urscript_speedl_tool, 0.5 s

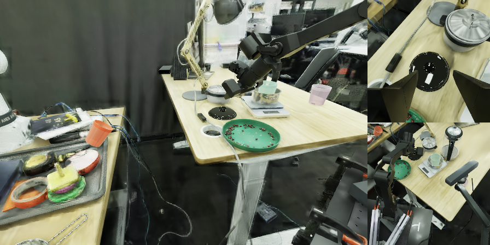R 188 246 676, -40 77 50, 78 -1 63, 59. Camera 337, -1 48 88, 100 2 0

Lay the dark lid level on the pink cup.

speedl(in_tool([-0.004, -0.012, 0.008, 0.00, 0.00, -0.01]), a=5)
rq_move(86)
